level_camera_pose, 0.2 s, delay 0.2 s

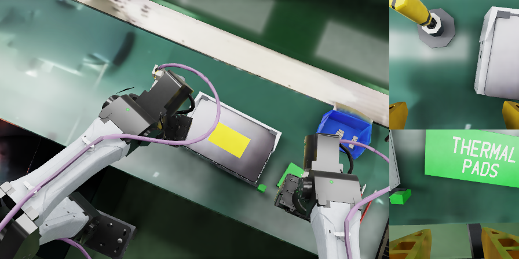R 208 960 81, 0 100 1, 91 0 -40, 40. L -72 947 253, 9 95 31, 93 3 -36, 80. Camera 1064, 0 97 24, 100 0 0
R552740270500600501591500460040 L482737313509595531593503464080

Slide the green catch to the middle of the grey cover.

R537741278503600506588500453040 L465740311502600505589501453080
